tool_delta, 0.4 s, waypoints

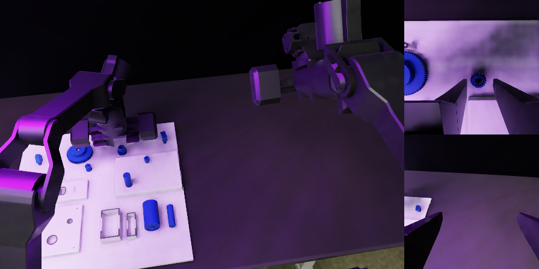R 159 425 514, -18 63 76, 97 1 22, 85. L -198 659 562, -4 96 29, 99 0 15, 30. Camera 706, 0 75 67, 100 0 0

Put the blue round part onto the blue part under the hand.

R500500500 L497499513500500500499
